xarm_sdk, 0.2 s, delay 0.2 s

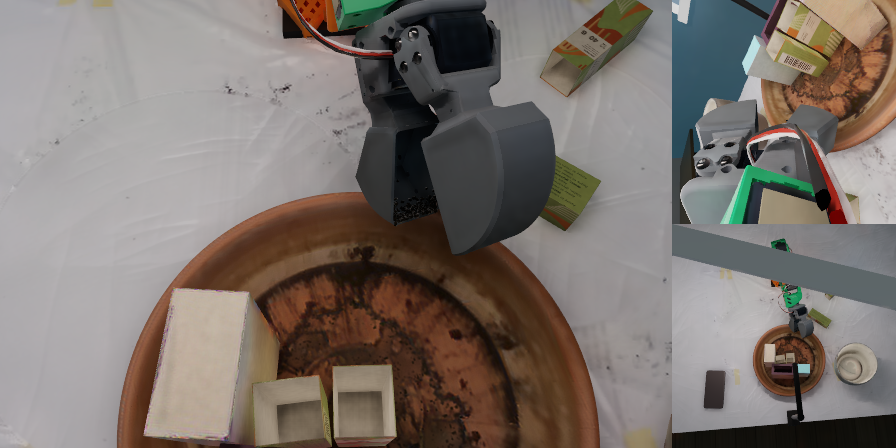R 243 42 103, 82 16 -54, -41 -49 -77, 38. Camera 363 -8 359, -42 -1 -91, 4 100 -3
arm.set_servo_cartesian([242.7, 41.8, 103.2, -125.2, -19.7, -65.7])
arm.set_gripper_position(266)

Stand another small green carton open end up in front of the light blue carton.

arm.set_servo_cartesian([226.6, 58.6, 102.0, -130.6, -6.6, -70.1])
arm.set_gripper_position(271)
